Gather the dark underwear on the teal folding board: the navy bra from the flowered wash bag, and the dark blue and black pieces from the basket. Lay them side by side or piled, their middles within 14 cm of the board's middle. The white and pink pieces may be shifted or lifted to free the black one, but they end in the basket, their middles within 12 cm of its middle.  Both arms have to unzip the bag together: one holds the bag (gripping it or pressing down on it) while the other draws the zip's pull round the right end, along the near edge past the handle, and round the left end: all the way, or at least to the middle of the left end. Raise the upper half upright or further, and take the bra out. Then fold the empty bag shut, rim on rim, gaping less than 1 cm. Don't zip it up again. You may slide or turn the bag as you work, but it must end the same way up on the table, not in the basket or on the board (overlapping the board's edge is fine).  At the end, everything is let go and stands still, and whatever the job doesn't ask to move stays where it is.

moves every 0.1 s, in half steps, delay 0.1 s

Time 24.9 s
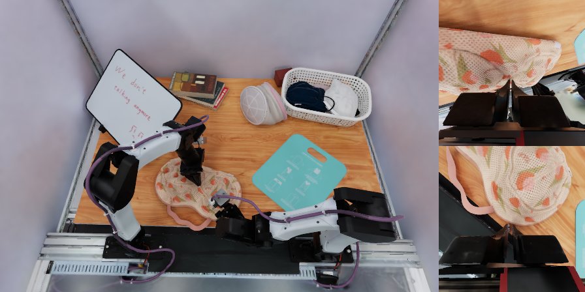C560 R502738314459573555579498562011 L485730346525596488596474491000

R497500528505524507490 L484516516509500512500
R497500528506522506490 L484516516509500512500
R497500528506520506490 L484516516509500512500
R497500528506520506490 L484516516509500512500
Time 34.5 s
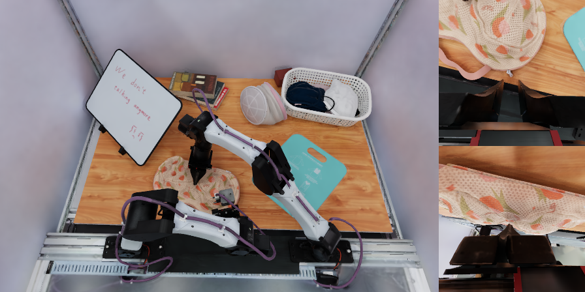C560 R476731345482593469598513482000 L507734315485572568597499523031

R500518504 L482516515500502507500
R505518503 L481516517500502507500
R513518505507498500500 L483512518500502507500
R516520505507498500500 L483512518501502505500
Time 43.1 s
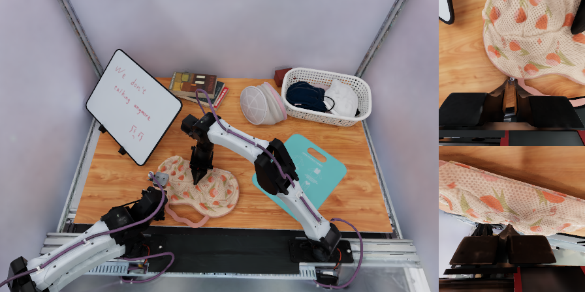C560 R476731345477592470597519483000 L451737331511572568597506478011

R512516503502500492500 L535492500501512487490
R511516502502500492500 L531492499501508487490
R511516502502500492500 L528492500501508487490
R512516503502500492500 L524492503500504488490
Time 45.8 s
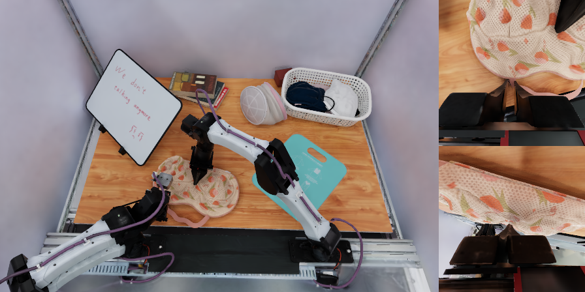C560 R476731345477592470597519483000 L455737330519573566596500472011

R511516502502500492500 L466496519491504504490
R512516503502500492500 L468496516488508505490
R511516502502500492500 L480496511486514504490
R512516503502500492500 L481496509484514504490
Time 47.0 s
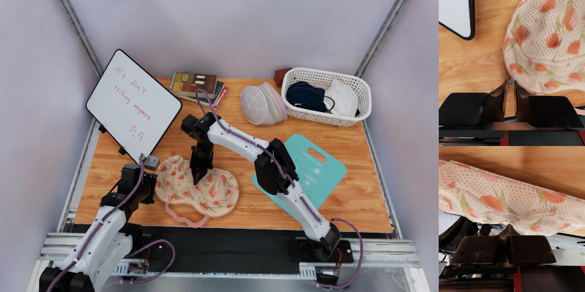C560 R476731346477592470597519483000 L441737342512581558597503476011

R511516502502500492500 L487494534501534510490
R511516504502500492500 L490494536503538511490
R511516504502500492500 L494494538506542510490
R511516504502500492500 L497494540507544511490
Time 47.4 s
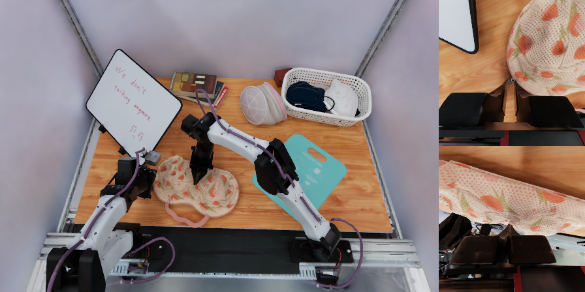C560 R476731346477592470597519483000 L439737348516581556593506463011

R512516503502500492500 L501494542508544510490
R511516502502500492500 L504498540508544510490
R511516502502500492500 L508498537509544508490
R511516502502500492500 L513498538508542507490
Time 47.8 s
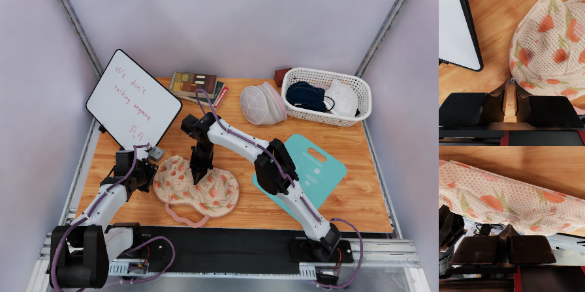C560 R476731346477592470597519483000 L439737353522580555586511450011

R511516504502500492500 L515498534508540507490
R511516504502500492500 L515498530506534506490
R511516504502500492500 L515498522505530503490
R512516503502500492500 L511498513502522501490
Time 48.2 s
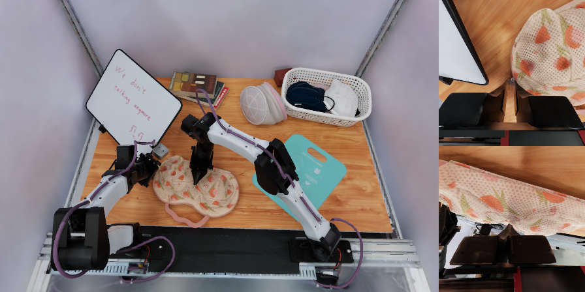C560 R476731346477592470597519483000 L440737359528579555576517437011

R512516503502500492500 L512498512503522499490
R511516502502500492500 L512500512501522498490
R511516502502500492500 L513498513501522498490
R511516502502500492500 L515498514501522498490
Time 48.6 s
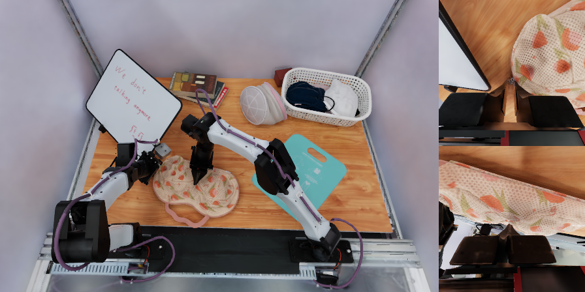C560 R476731346477592470597519483000 L441737361530578554572519433011

R511516504502500492500 L515500511499520497490
R511516504502500492500 L511500504499516497490
R511516504502500492500 L510500499498512496490
R512516503502500492500 L507500495498510496490
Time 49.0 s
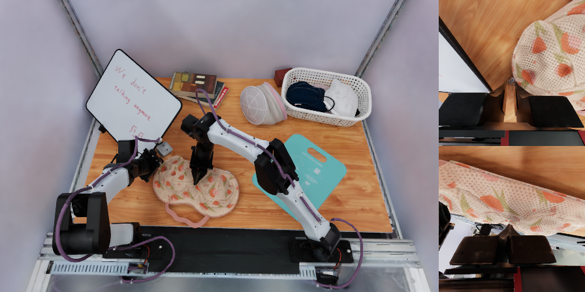C560 R476731346477592470597519483000 L442737363533578553567520429011

R512516503502500492500 L507500495498508496490
R511516502502500492500 L507500495498508496490
R511516502502500492500 L507500495498506496490
R511516502502500492500 L506500494496504495490
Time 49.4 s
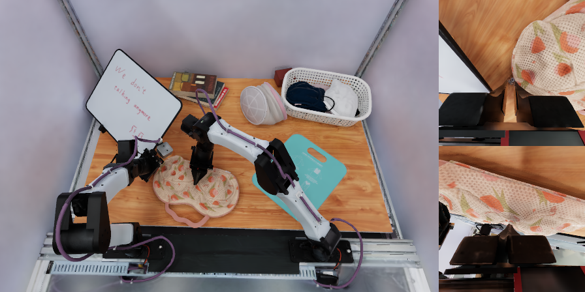C560 R476731346477592470597519483000 L442737363534578553566520427011

R511516504502500492500 L506500494
R511516504502500492500 L506500494
R511516504502500492500 L506500494
R512516503502500492500 L506500494
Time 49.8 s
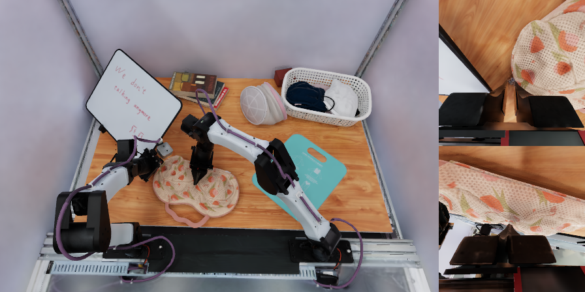C560 R476731346477592470597519483000 L442737363535578552564520426011

R511516502502500492500 L506500494
R511516502502500492500 L506500494
R512516503502500492500 L506500494497498498514
R511516504502500492500 L505502496497498498506
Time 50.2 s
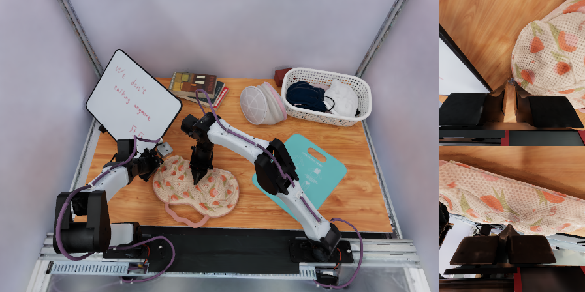C560 R476731346477592470597519483000 L442737363535578552564520426011

R511516504502500492500 L505502496498500499505
R510516503502500492500 L503502495
R510516503502500492500
R510516503502500492500
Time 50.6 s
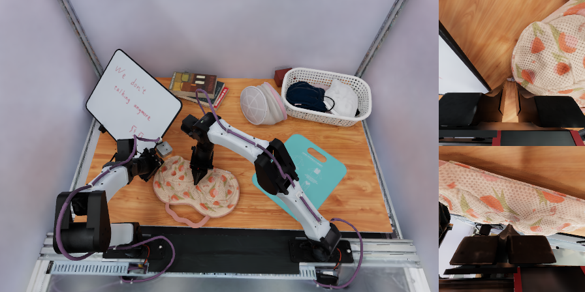C560 R477731345477592469597518483000 L443737363536578551566518427017

R509516505502500492500
R506482506509492496500 L494474490499508502500
R502448508517482498500 L488446481497516501500
R500418507524474503500 L490430466497526501500
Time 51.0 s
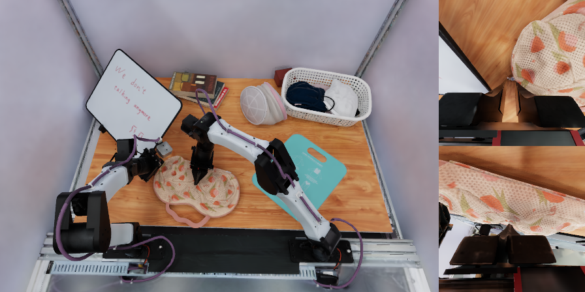C560 R477731346479593471597517485000 L443736362537579550565517426017

R494392503524468510500 L490424457499532502500
R506390482522464518514 L502450429494544503506
R519400467523462520507 L514474406487554502506
R544428452523460520508 L521490394486560501510
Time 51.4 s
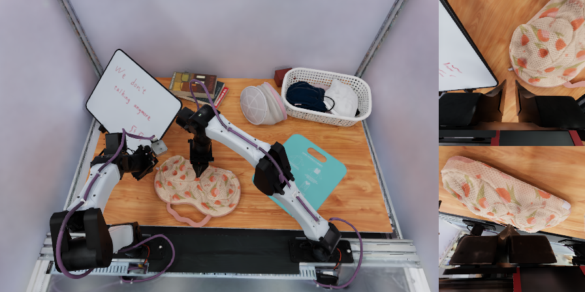C560 R481725349487597481599514503005 L442725357543579544554517418019

R542422460530460532500 L524494389487562502506
R507414481531468542500 L521494417493548500505
R496418491533468547506 L520490419496548500507
R497432489534466545506 L519490416496550500506
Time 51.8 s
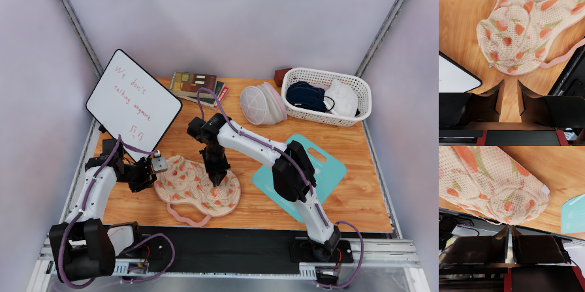C560 R495723341493599487597510522008 L444724342552581527532511406028

R498450483524472537505 L514492432496540500500
R505442480528468540506 L520490426494544499506
R503436483532464544506 L526492420494548499506
R522442474536458542509 L541496418491556499500
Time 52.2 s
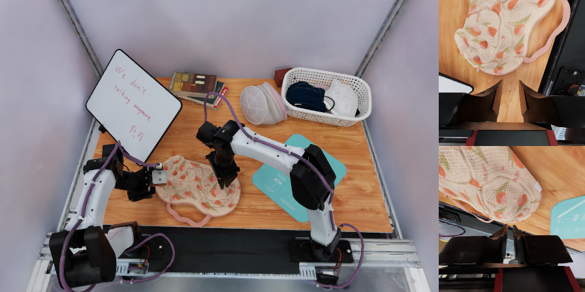C560 R503723338490599495592511537016 L446724332555582515514508401036

R525438473537456543506 L555498419491560499500
R520438477539454544510 L569504427489562498500
R519444479539452544506 L571512435487558499500
R522448478538452541510 L573516443486554501500
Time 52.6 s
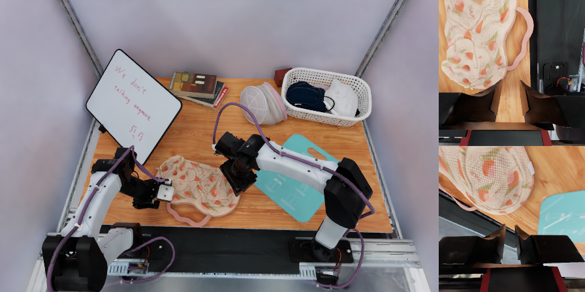C560 R517722332483598508581510558028 L456723320557582493479506403038

R523452476538452541506 L574520449483550502500
R498450487529462538500 L550518467487530502500
R494452490527464537506 L526512487493512500500
R490454494525468536506 L508506502
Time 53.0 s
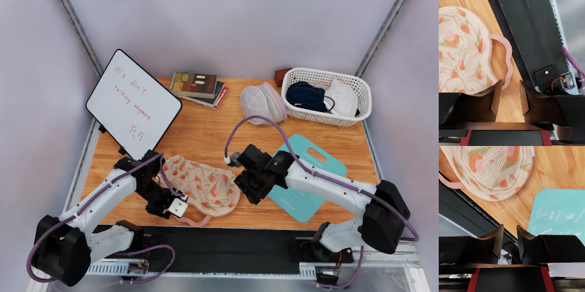C560 R526721328475596516569506572034 L464725313552582475456500410038

R499462486522468534500
R487456490517476533500
R478454494515478534506
R474458496513480533506
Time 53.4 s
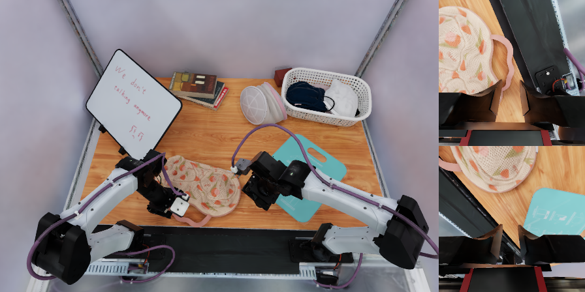C560 R532720325470593521558501581040 L464725314552582475457500410038

R479464492511482532500
R477460491510482531500 L499502497
R474456494509484533500 L498502496
R474458494509484533500 L498502496
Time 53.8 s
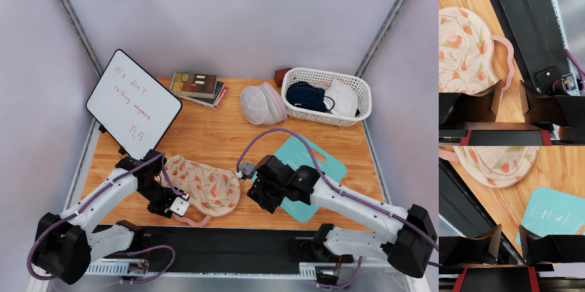C560 R535721325468592523553497585044 L465725314553581475457500410038

R475462492507484532500 L498502496
R471460490507484532500 L498502496
R463458492504486533500 L498502496
R458460492501490531500 L498502496
